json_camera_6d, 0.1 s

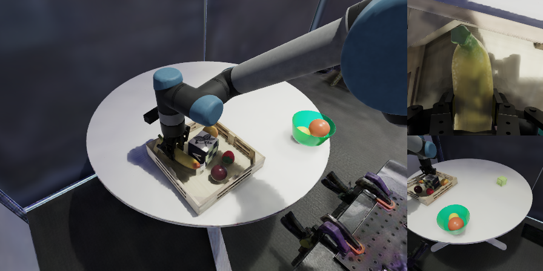R -96 59 760, -1 72 70, 62 -54 57, 34. Camera 606, 1 -71 -70
{"arm": {"position": [-0.096, 0.059, 0.760], "rotation": [-0.788, -0.434, 0.437, 0.615, -0.543, 0.571], "gripper": 0.034}}

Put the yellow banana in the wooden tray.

{"arm": {"position": [-0.095, 0.003, 0.707], "rotation": [-0.788, -0.435, 0.436, 0.616, -0.543, 0.571], "gripper": 0.049}}
